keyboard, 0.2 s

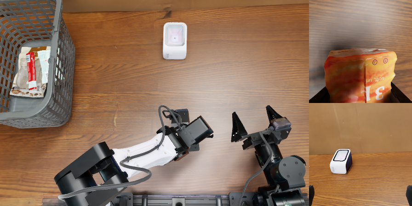R 235 712 218, -23 3 97, 96 16 22, 101. L 53 878 183, 15 94 31, 98 -17 4, 51. Camera 915, -5 94 33, 100 5 0

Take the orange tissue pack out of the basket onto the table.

L> f1 x7
